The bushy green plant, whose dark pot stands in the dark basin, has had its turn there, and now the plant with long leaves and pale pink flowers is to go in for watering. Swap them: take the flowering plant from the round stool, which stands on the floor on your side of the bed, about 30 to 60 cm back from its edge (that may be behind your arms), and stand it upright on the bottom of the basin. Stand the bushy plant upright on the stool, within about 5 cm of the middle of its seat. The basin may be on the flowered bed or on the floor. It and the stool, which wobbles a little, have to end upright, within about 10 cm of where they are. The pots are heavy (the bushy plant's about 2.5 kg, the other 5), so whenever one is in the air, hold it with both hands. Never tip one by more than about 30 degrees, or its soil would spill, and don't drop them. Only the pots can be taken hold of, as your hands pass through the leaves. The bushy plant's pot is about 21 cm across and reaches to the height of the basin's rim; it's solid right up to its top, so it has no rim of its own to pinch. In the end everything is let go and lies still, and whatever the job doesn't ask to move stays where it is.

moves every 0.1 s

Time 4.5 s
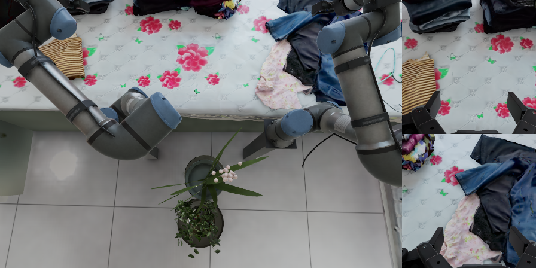C576 R620678417501588547600499500088 L380675416497587549600503501088

R495502497 L505502497
R490503494499500501500 L510504494499500499500
R486505492 L514505491
R486505492 L514505491
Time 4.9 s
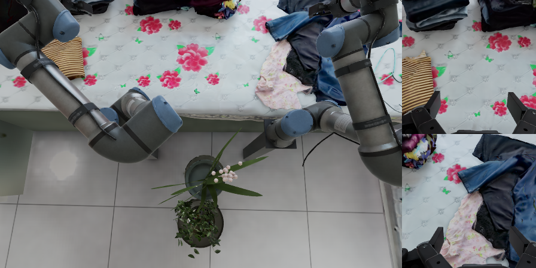C576 R617679415500589546600500501088 L384676414498588548600502501088

R486505492499500501500 L514505491499501499500
R486505492 L514506491
R487505492499500502500 L513506491498501498500
R487505493 L513505492
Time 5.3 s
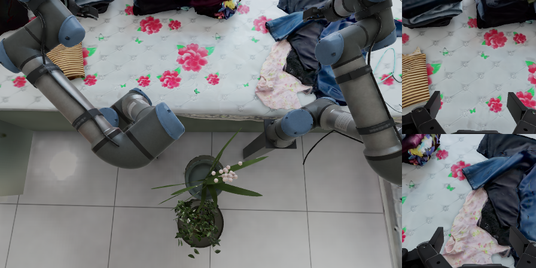C576 R612681412498589545600501501088 L389678411500588547600500500088

R488504493 L512505492
R486504493499499501500 L513505492
R486504492 L514505491499500499500
R486505492 L514505491
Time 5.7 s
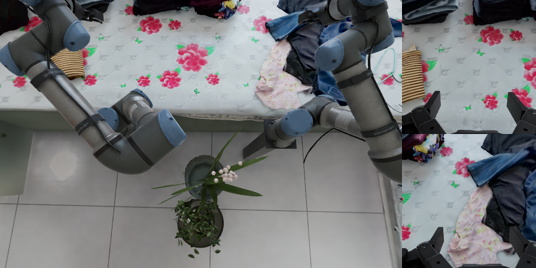C576 R607682409497590544600503501088 L393680408501589546600499500088

R486505492499500501500 L514505491498500498500
R487505492 L514506491
R486505492499500502500 L514505491
R487505492 L513505492499501499500
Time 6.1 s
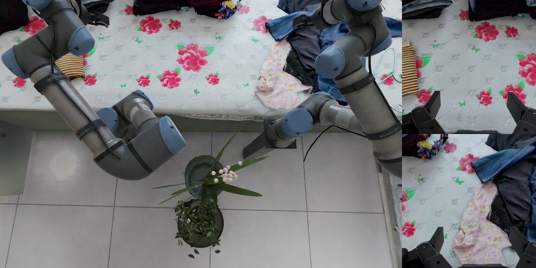C576 R602684406496590543600504502088 L399682405502589545600498500088

R487505493499500501500 L512505492
R487504493 L513505492
R486504492499500501500 L514505491499500499500
R487504492 L514505491
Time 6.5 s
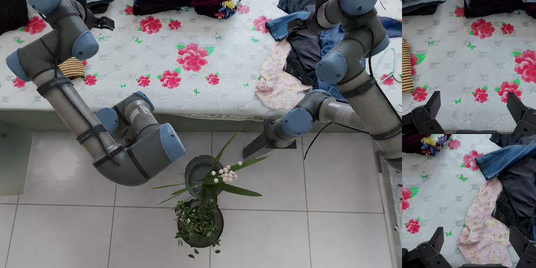C576 R597685403495591542600505502088 L403683403504590544600496499088

R487505492499500502500 L513506491499500498500
R486505492 L514506491
R486505492499500501500 L514505491499500498500
R487505493499499501500 L513505491
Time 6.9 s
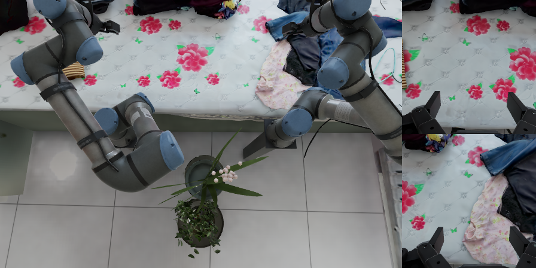C576 R593687400493591541600507502088 L408685400505590543600494499088

R488505493 L512505492498501499500
R487505492 L513505492
R485504492499500501500 L514505491
R486505492 L514505491499500499500
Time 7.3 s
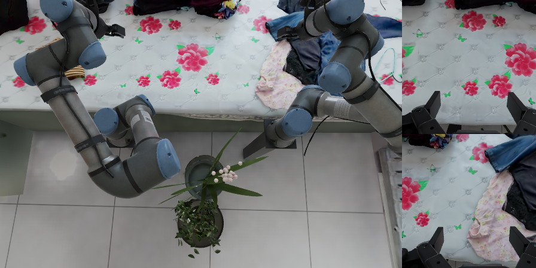C576 R588689397492591540600508502088 L413687397506591542600494498088

R486505492499500502500 L513505491
R486505492 L514505491499500498500
R487505493499500501500 L514506491
R488505493 L513505492499500499500
